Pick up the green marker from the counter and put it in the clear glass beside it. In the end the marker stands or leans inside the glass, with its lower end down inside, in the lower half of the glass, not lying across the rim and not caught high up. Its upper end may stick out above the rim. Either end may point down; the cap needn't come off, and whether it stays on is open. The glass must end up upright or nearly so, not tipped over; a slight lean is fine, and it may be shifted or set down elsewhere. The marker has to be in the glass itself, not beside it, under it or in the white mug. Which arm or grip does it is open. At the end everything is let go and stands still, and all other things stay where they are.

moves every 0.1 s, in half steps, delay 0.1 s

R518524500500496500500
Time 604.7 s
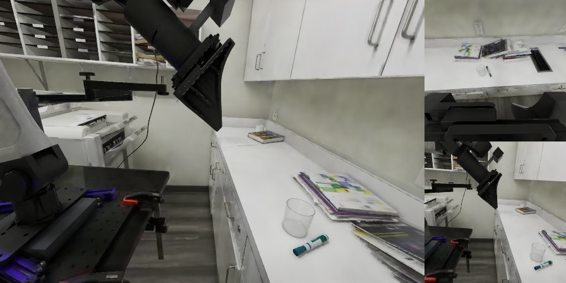C519 R506515326576565500502498400074

R533550501501492498500
R539576502501490503500
R534616499501488516500
R534628499500486518500
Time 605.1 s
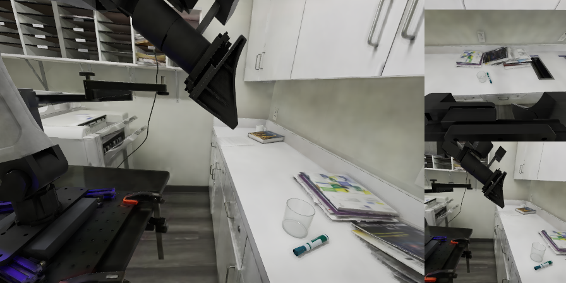C519 R513516326581558503505498400074

R533622501499486515500
R530618502500484513495
R530618502500484513495
R527618500502484514500
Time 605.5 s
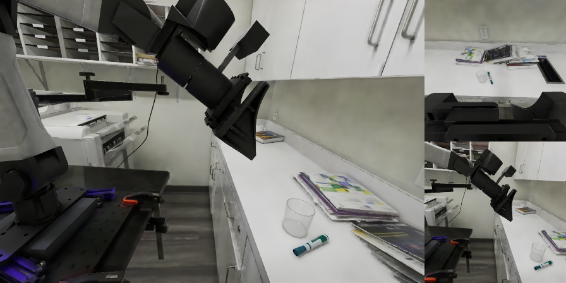C519 R521528326581558508511498401068

R526622502501484516500
R525622504502484514500
R525620504502484514500
R521622504502482514492
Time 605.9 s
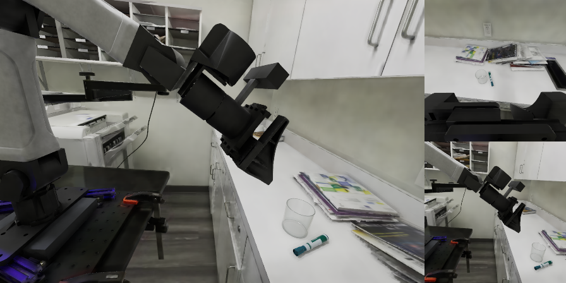C519 R530540326581557514518498402069

R522622504502482514492
R521620504501482512500
R521618504501480512500
R524614505502480510495
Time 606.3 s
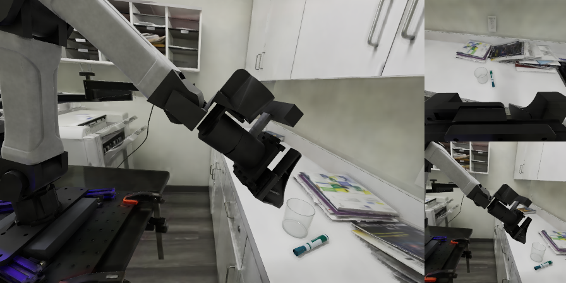C519 R537554326579557520526498404061

R527606504502480510500
R535596506502478505493
R540588504502478501500
R538586504502478501500
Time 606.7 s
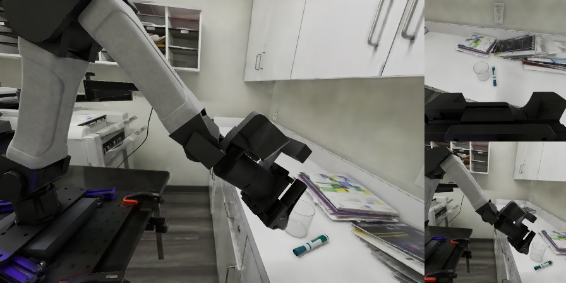C519 R543568326576558528535499407051

R535594506503476504500
R534596508504474502500
R531590509502474501500
R516570508501480503500
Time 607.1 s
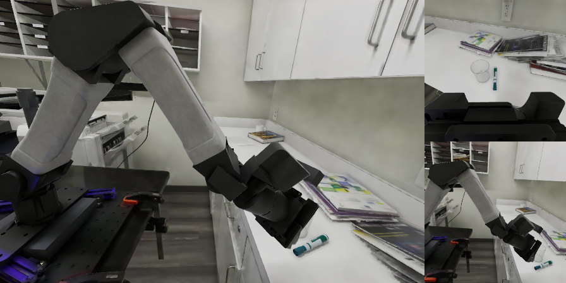C519 R551579327574556537546499411051

R512560508501484503500
R513554506502486501500
R511558505503488504500
R503562504502490505500
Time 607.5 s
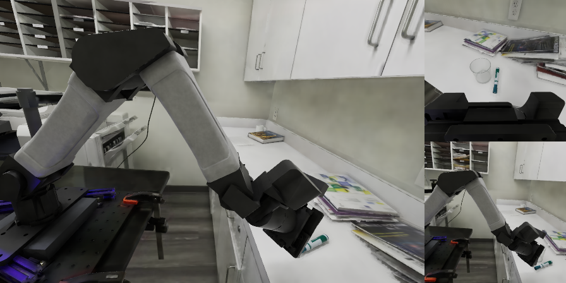C519 R556585328571555544554498416051

R499558502502492505500
R497554501502494505500
R497548501502494505500
R497548501502494505500
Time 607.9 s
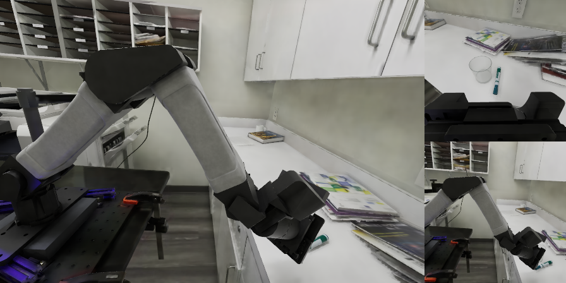C519 R557589329570554546556498417051

R497550501502494505500
R494550499501496507500
R490546497501498507500
R488540496501498507500
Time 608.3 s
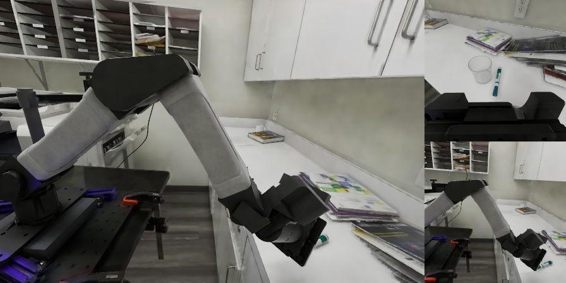C519 R559591329569554548558498419051

R487538498503498508500
R487538498503500508500
R484540496502500510500
R484536496500500509500
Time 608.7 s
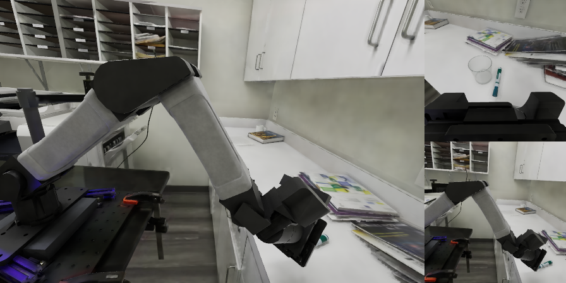C519 R559592329569554549559498419051

R488522496
R494508499
R496504500
R496504500
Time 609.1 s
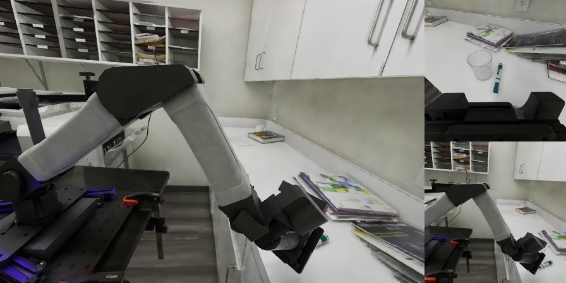C519 R558595329567556549559500419051

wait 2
R521510515
R547516530
R549514531
R549514536501502498500
R548514542
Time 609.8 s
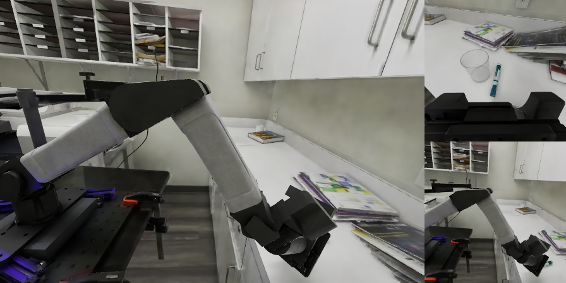C519 R563598330567556549559500419051

R549518540
R533514532
R526514524
R525512521
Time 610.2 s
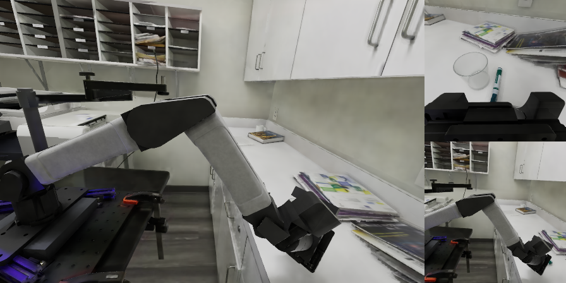C519 R569601334567555550560500420051

R526512520
R521512521
R516510521
R514512521
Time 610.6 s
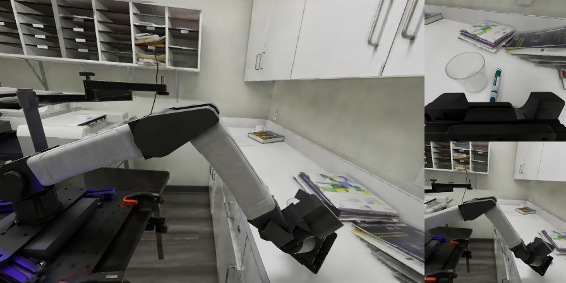C519 R572604335567555549559500419051

R515512519
R513514518
R510510516
R505510516
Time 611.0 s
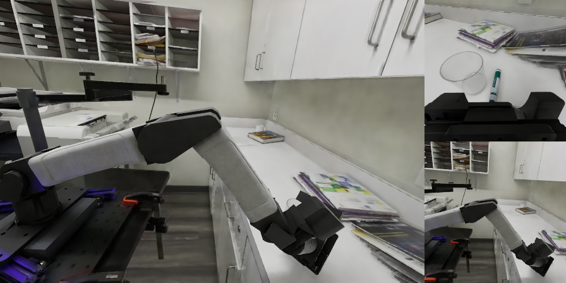C519 R574605336568555549559499419051

R503510517
R503510517
R501508516
R501508516
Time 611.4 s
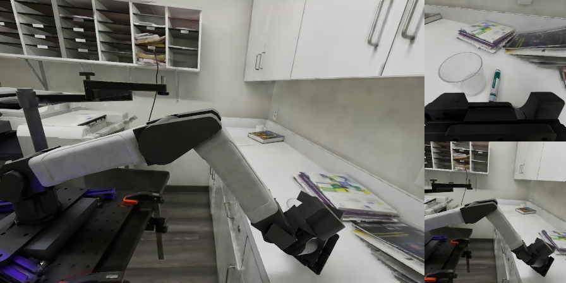C519 R575605336568555549559499419051

R499510515
R499508515
R498508513
R495508511
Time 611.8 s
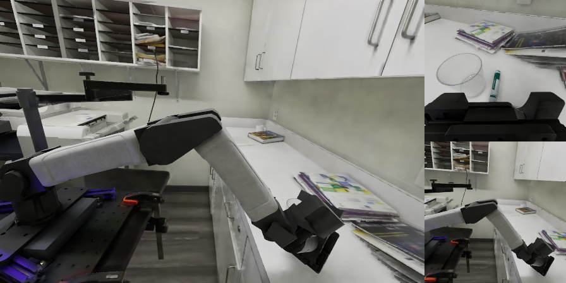C519 R575605337569555548558499418051

R494508508
R494508508
R495508506
R495508506501500503460
R494508508501500503460
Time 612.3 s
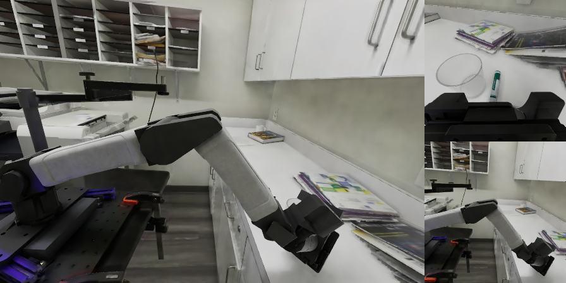C519 R575605337569555547557499418037

R494510508503500504464
R493508505503500504485
R493508505501498503488
R493508505501498503488
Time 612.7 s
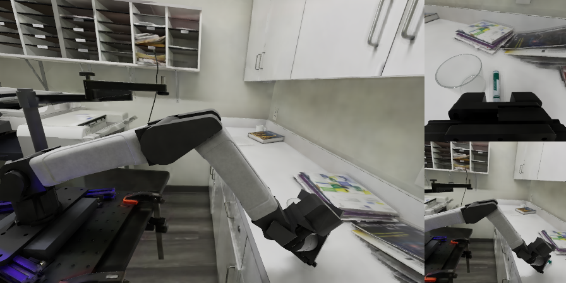C519 R576605337569555547557499418014

R493508505501498503488
R493508505
R494508504
R493508505
R494508504
R494508504
R493508505
R493508505
R494508504
R505470503498496495490
R517432502494494486490
R521398497484488474490
R528362494475482465490
R526328488465476458490
R536334482472482457490
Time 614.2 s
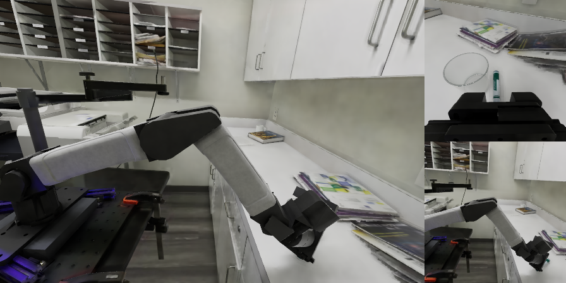C519 R574604339567557548562494421014

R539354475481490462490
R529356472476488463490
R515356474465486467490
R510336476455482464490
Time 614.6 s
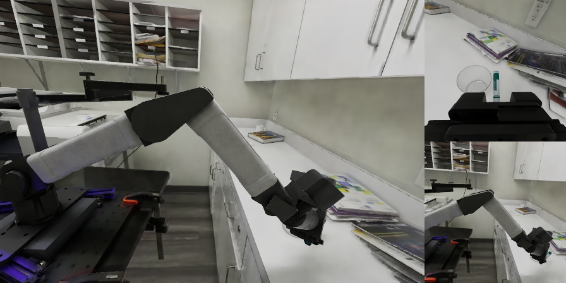C519 R575592338568556548568479429014

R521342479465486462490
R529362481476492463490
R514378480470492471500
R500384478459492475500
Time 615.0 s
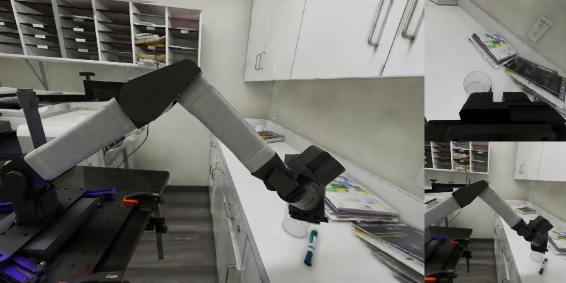C519 R576581338569556546570464438000

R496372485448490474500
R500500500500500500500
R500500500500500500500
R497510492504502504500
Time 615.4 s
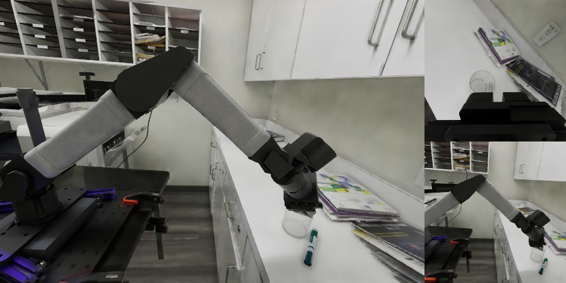C519 R573580341566561544574460446000

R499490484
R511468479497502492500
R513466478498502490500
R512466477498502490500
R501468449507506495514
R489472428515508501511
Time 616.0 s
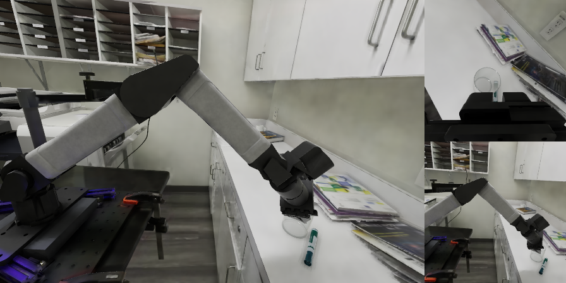C519 R572583341564563544575462446001

R482472420521510504509
R482468411527514504514
R480466423531512504522
R488456452527508500509
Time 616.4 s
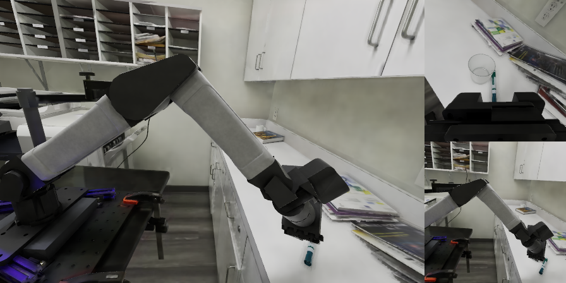C519 R568587328562564545573473437027

R492460462529506501516
R495468470529506501519
R493476474528506503509
R495488475523508503500
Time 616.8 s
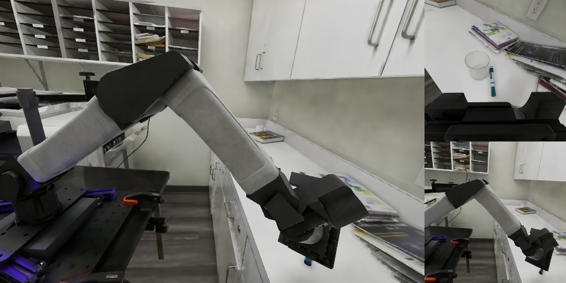C519 R565587322562559551570486430049

R498498481520506501500
R497506487515504501500
R493518492513504504500
R492524489511504505500
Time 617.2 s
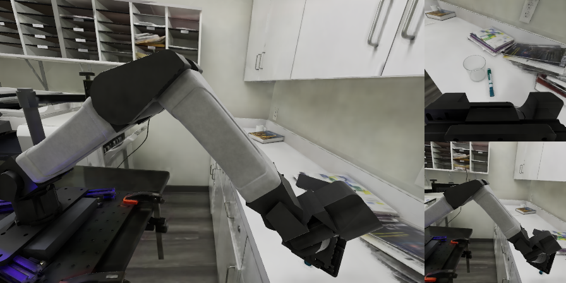C519 R565587320564556554569491428049

R491524487511504505500
R493522483511504505500
R495516484510504503500
R498510486506504501500
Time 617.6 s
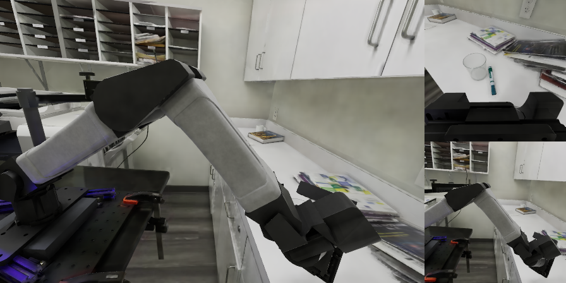C519 R564590320562555555568497427049

R502502487
R501500489
R501500489
R501500489
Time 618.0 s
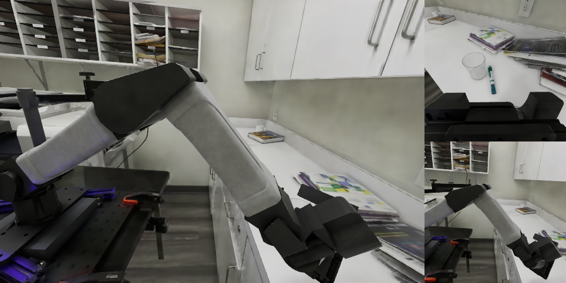C519 R564590320563555555567497426049

R499500488
R499502493
R499502497
hold
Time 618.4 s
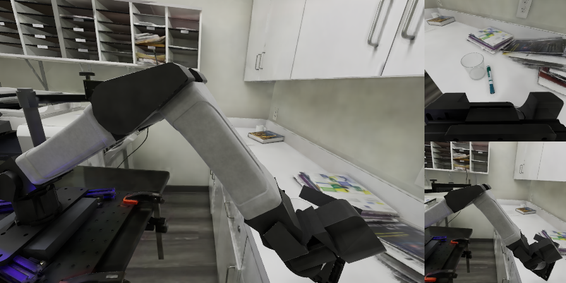C519 R564590318564554555567497425049

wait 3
R515512523
R533524546501498503500
R539524546
R548524560
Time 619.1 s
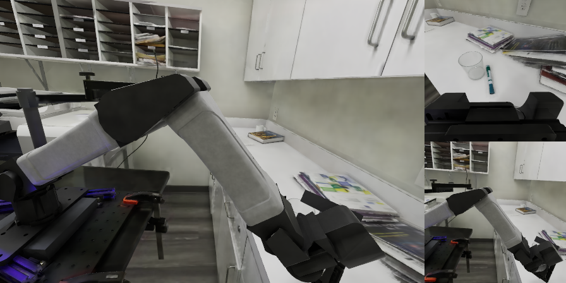C519 R566594320563554556567499425049

R551516559497498501500
R551516550
R536508531
R528508521497502501500
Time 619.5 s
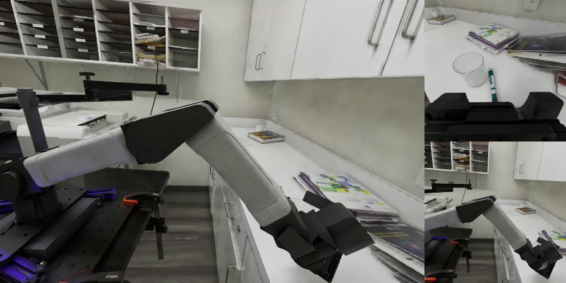C519 R572600330561555558569501427049

R527510518
R529510519
R522510522
R518508522
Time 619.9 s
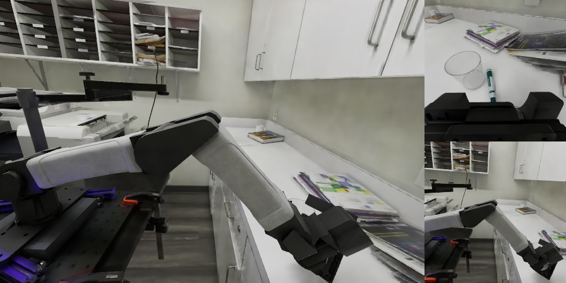C519 R575603331560555557568501427049

R516500517
R518498513
R516500513
R515506514
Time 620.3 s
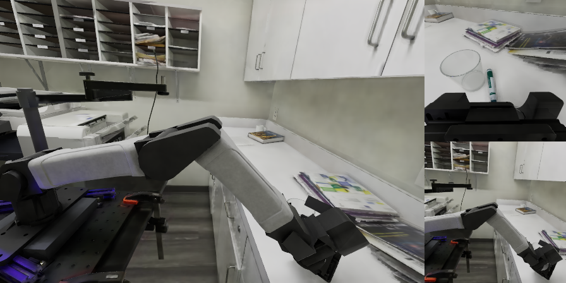C519 R576605332561555557568501427049

R513510515
R510510516
R506510514
R504510515
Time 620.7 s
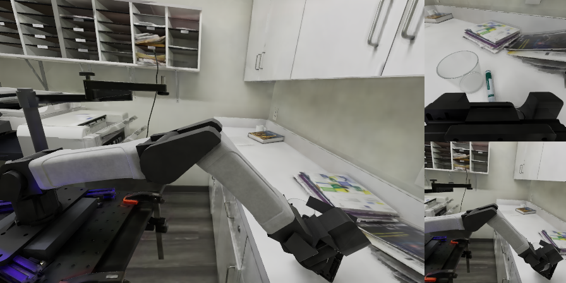C519 R577605333561554557568501427049

R504510515
R502510514
R502510514
R500510513
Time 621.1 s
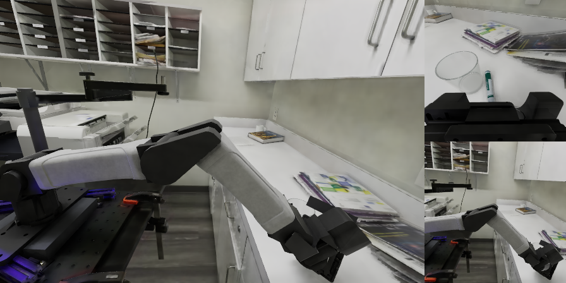C519 R578605333562554557568500426049

R498508513
R497508510
R496508509
R496508509
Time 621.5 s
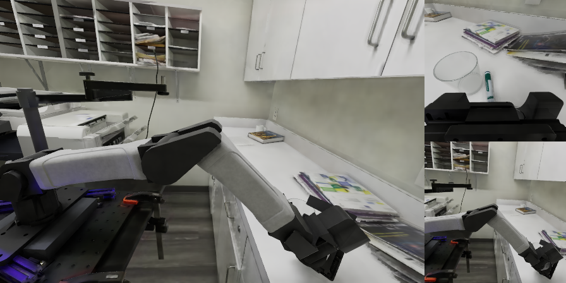C519 R578605333562555556567499426049

R496508509
R496508509
R496508509501498503460
R496508507501498503460
R494508508501498503466
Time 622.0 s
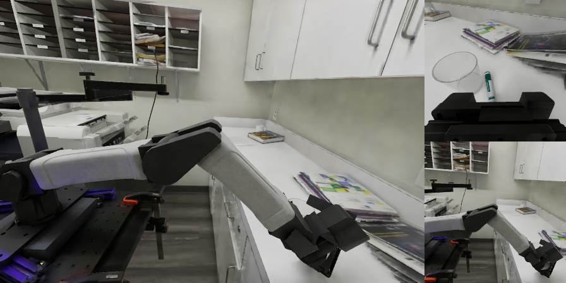C519 R579605334562555556568499426014

R493502501502498501487
R494502499502498501488
R493502501501498503488
R493504501501498503488
R494502499
R494502499
R493502501
R494502499
R494502499
R494502499
R494502499
R496502500
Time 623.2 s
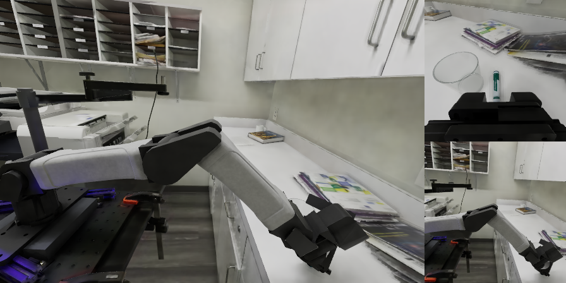C519 R579605334561555556568499427013

R496502500
R496502500
hold
R507466499499498493490
R520430496496496485490
R523394494488490474490
R532356489480486463490
R539358488483488462490
R549360487486494462490
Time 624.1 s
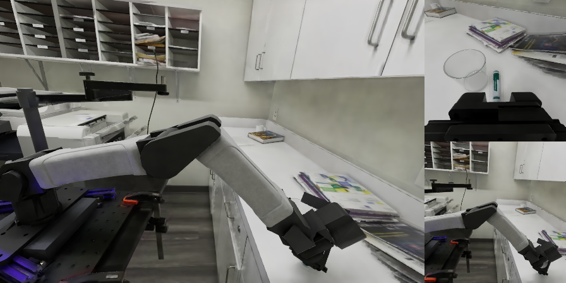C519 R576604334559557558572497431013

R546338485480492459490
R541356485482494464490
R540330482475488456490
R540346482478492458490
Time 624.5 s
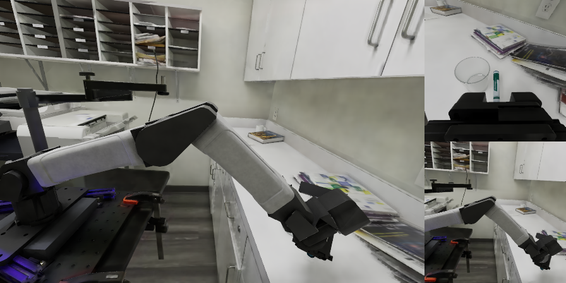C519 R577595334559556558576487436013

R540364482483496462490
R533356487476494463490
R523344489465492462490
R528348489468494462490
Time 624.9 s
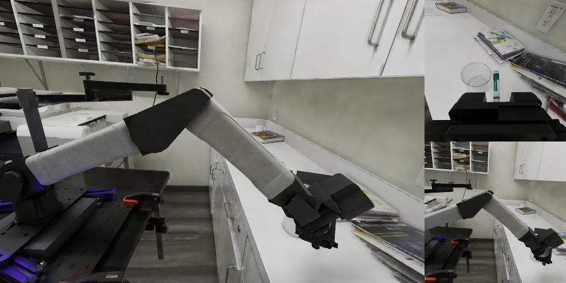C519 R575589334558558558579479442013

R540356487475498461490
R532358485470498462490
R519362485459498466490
R512356490448496465490
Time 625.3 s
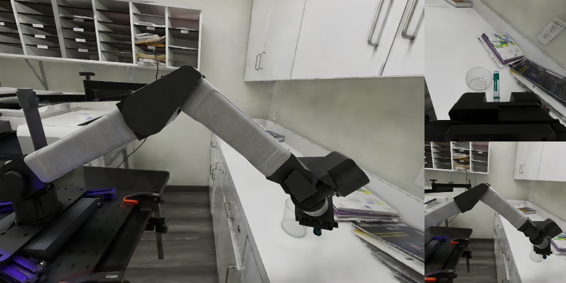C519 R575581335558561554580467450013

R525358490458498463490
R527354487457498461490
R519366480453498465490
R511372479446498469490
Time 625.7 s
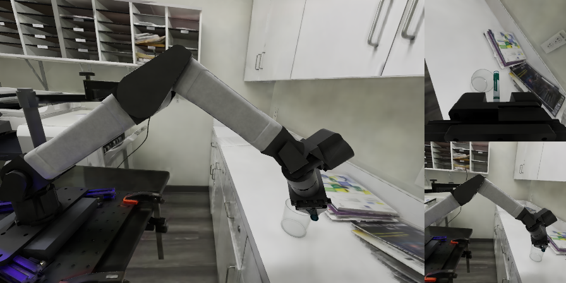C519 R574574338558566548581456462013

R513372484443494467490
R513370487441492466490
R514374485441490466490
R514376480442490469490
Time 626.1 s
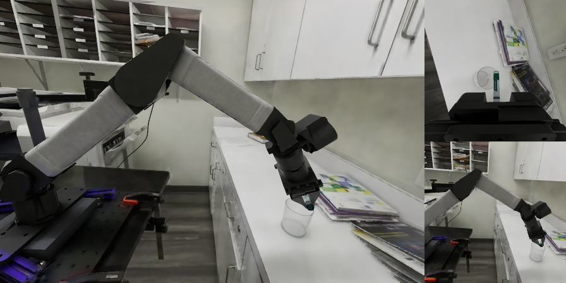C519 R571569340556574536582447481013

R515382479443490471490
R517382479443490471490
R526376484444488470490
R531370487445486468490
